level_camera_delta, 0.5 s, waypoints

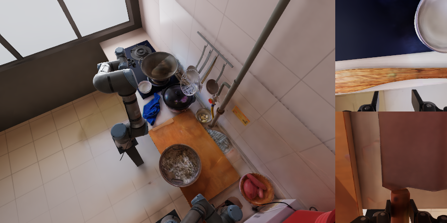R 295 1336 -75, -18 98 -10, 50 0 -87, 28. L -368 1264 1033, 0 100 -1, 44 0 -90, 49. Camera 1419, 0 88 47, 100 0 0

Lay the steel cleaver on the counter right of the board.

R506506494500499500472 L500500500500500500501
